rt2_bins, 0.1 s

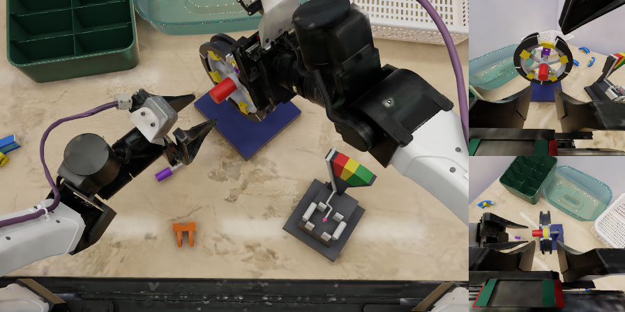R 340 -23 258, 64 56 -53, 65 -76 -1, 50. L 316 65 159, 68 -73 0, -73 -68 -3, 50. Camera -2 -2 848, 33 1 -94, 1 -100 -1

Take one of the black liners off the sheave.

0 128 128 128 129 128 128 107 128 128 128 128 128 128 106
